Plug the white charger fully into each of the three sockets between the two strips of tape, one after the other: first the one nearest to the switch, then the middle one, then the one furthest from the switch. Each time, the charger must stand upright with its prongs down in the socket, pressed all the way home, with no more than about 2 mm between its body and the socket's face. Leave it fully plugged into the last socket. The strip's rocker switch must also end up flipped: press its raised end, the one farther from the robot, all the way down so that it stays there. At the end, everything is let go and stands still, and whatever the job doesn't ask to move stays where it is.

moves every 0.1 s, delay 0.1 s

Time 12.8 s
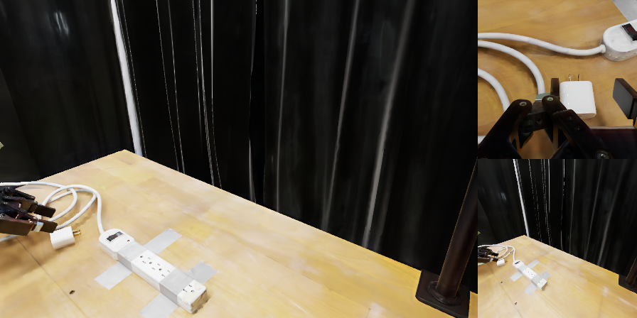C525 R398597378566563541554498416058e369449307

R497498499
R499498500
R501498500
R502498500
R502498500
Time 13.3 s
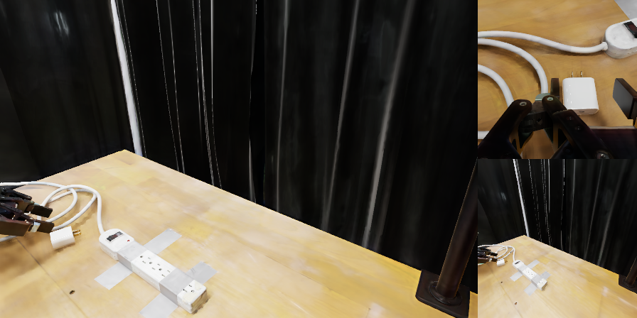C525 R397597378566563542554499416058e368449307

R501498500
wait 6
R501504500
R502508501500499501500
R504516502500498501500
R505523504500497501500
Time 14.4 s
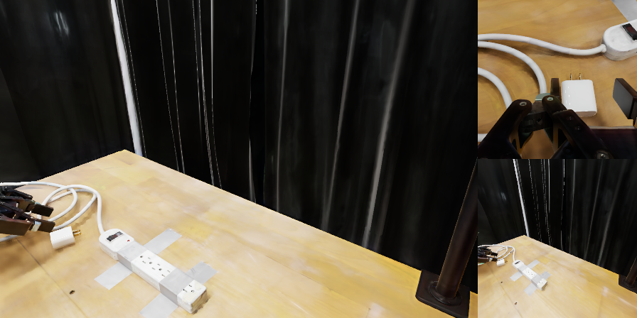C525 R397597378566562542554499416058e368449307

R505529504
R505532505
R504528507
R504526509
R504523509
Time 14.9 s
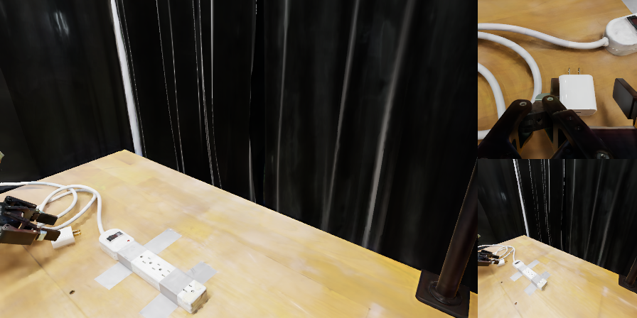C525 R399602377565562543556499417058e368451311

R504520509
R504519508
R503518508
R503517507
R503516507
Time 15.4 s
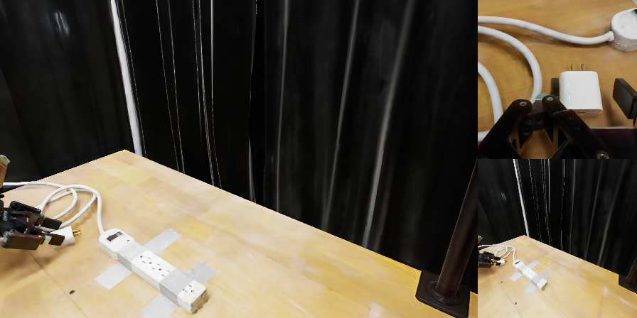C525 R400606378565563543556499417058e368454314

R503514507
R503513506
R502512506
R502511506
R502511506
